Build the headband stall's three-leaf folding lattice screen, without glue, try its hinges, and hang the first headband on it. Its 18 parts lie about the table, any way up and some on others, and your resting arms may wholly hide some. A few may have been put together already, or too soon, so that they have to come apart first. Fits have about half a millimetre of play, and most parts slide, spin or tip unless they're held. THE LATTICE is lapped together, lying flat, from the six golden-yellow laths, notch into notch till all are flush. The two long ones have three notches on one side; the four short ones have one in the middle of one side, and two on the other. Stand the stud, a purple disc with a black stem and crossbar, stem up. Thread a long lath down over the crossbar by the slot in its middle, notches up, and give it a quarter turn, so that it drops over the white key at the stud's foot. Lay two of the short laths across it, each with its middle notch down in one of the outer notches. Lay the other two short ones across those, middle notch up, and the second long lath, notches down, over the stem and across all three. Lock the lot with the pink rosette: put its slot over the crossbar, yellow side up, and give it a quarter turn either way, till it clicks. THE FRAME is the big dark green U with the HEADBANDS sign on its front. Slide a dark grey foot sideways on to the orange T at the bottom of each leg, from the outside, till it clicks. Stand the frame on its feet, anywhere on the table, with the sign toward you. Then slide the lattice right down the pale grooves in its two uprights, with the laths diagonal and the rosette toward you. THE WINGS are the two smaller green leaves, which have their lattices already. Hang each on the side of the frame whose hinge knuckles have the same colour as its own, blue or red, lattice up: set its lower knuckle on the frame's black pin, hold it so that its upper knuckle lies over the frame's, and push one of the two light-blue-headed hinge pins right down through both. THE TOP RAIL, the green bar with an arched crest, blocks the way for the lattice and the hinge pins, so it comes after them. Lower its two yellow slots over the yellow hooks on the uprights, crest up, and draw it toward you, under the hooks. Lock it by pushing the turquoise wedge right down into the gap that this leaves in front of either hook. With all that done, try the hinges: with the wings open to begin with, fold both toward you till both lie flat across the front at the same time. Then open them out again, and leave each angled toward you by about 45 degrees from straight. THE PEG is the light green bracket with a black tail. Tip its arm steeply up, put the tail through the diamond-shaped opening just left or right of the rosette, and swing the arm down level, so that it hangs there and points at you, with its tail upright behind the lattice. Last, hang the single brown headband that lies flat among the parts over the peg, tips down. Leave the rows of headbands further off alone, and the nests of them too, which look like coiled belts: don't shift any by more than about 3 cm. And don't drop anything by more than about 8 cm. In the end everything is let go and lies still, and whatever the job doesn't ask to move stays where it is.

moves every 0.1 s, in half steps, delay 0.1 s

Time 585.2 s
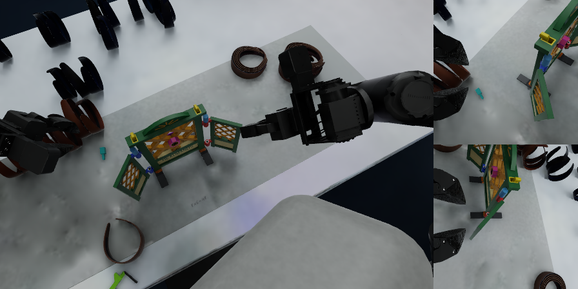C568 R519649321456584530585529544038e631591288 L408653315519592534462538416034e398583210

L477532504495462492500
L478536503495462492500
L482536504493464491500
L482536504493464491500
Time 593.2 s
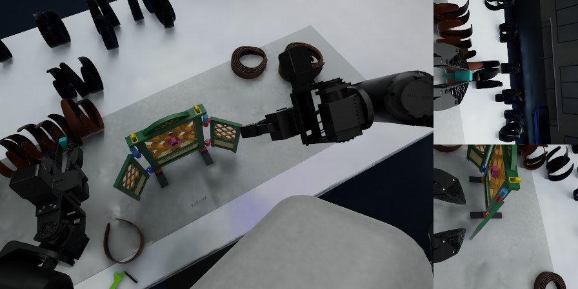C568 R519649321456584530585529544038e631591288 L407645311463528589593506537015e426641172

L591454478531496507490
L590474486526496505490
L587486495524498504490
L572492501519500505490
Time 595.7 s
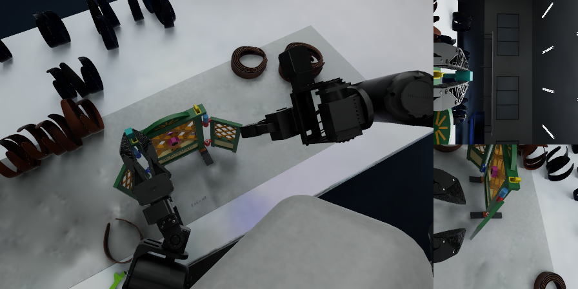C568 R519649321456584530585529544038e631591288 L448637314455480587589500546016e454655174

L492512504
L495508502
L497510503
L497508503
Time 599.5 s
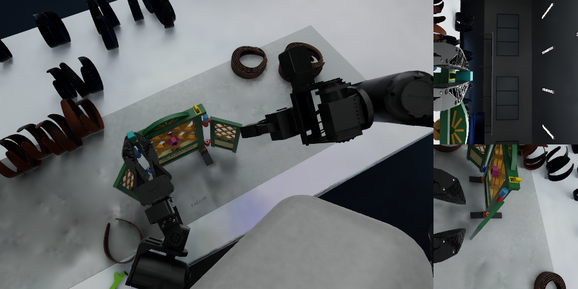C568 R519649321456584530585529544038e631591288 L447645315455480587589501546020e454655175

L501490498504500499505
L501490498
hold
hold
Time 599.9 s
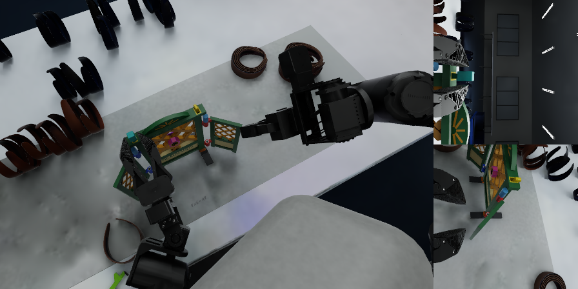C568 R519649321456584530585529544038e631591288 L447645315455480587589500546028e454655175

L507502486
L515506469
L520510463
L520508463
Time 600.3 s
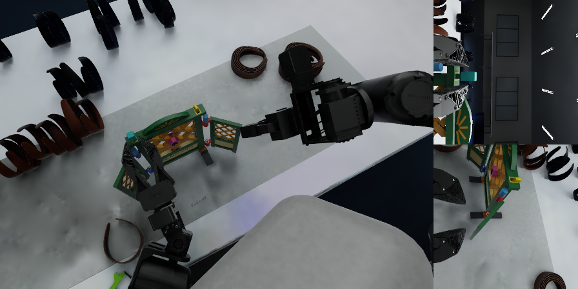C568 R519649321456584530585529544038e631591288 L449646311455479587589500546028e454654172

L506506472492506486472
L494502483484514475472
L481490487482516472481
L480488486482516472500
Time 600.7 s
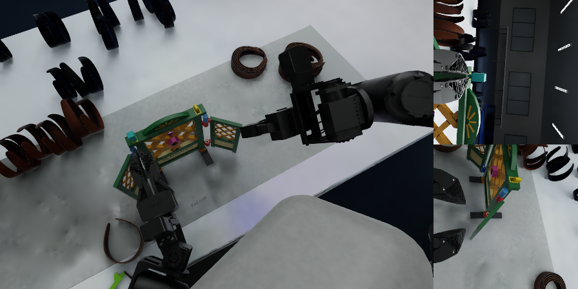C568 R519649321456584530585529544038e631591288 L450648306459493591591492540001e452652165

L480488486482516472500
L477486487484514473500e475480474
L475484487484514475500e476482483
L473486486482514474500
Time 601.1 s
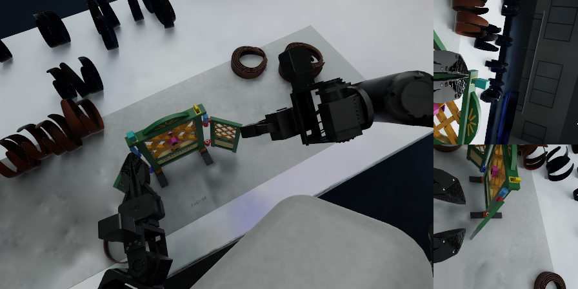C568 R519649321456584530585529544038e631591288 L447649304472515595592477531000e446647159

L470486489481512476500
L467488490480510478500
L465488491478510479500
L462488493477508481500
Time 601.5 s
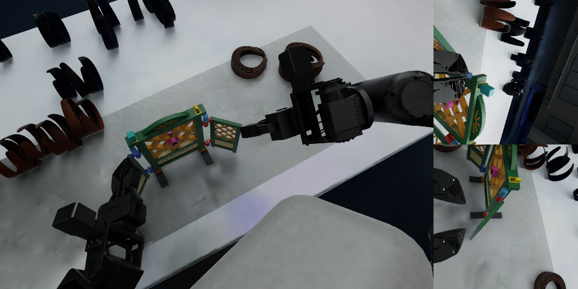C568 R519649321456584530585529544038e631591288 L445650301487536593589462527000e438644160

L456492497474506484500
L459500496469506486500
L456504499469504493500
L458508499467502497500
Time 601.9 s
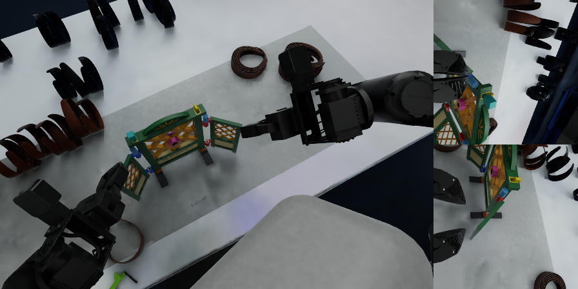C568 R519649321456584530585529544038e631591288 L440651298499557582585457530000e425639169

L468512501467500498500
L474510501472500500500
L480510501478500503500
L486504503487500502500
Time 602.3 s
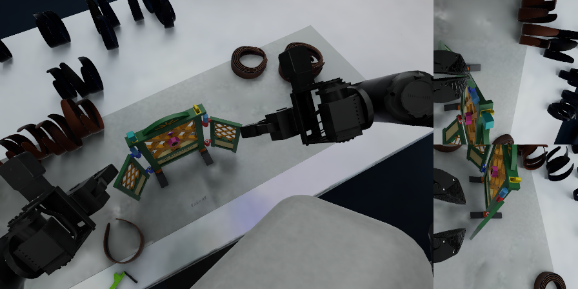C568 R519649321456584530585529544038e631591288 L434654297501574568584463539000e414631180

L492502504489500500500
L489506500487500500500
L489506500487500500500e474466518
L487506500489500502500e471462515
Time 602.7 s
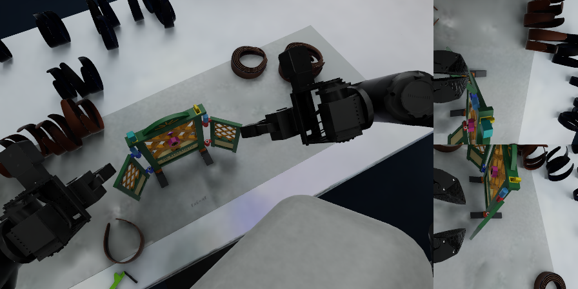C568 R519649321456584530585529544038e631591288 L433655297501580560585467542000e411628186

L485506499489500502500
L489506500487500500500
L491502501494500500500
L496498505e489482502
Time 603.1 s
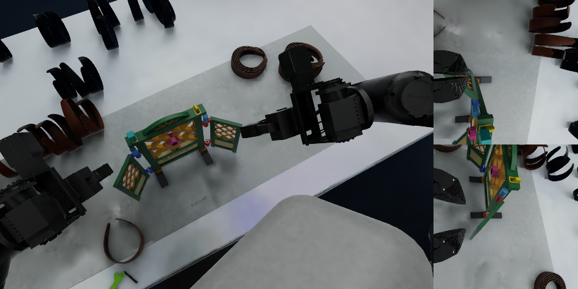C568 R519649321456584530585529544038e631591288 L431657297501584554585471544000e407623189

Le490484498
L496498501
hold
hold
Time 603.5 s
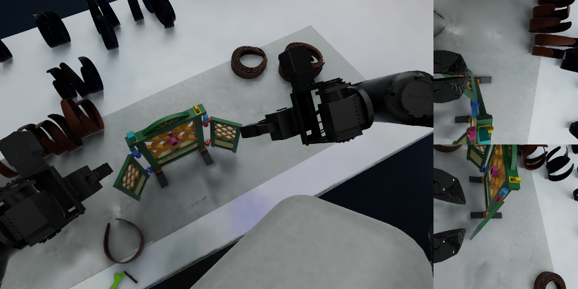C568 R519649321456584530585529544038e631591288 L431657297501585553585471544000e406621189

hold
R497504509500500500462
R491508520500500500462
R488510527501500498472
R489508524501500498492 Le487476495
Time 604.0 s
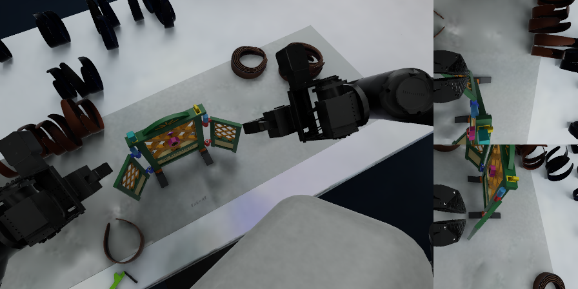C568 R517650323456585530585529544004e630593290 L431656297501584553585471544000e406621189

R487508523 Le485470495
R489508526 L499502497
R488510527
R489508526
